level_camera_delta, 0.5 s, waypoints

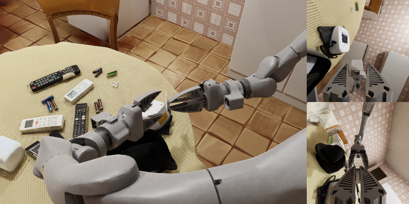R 63 700 614, -94 -8 -33, -7 -91 41, 15. L 13 699 612, 58 30 76, -7 -91 41, 71. Camera 865, 0 75 66, 100 0 0

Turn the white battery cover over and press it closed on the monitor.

R500500500500500500495 L517511519500501498501
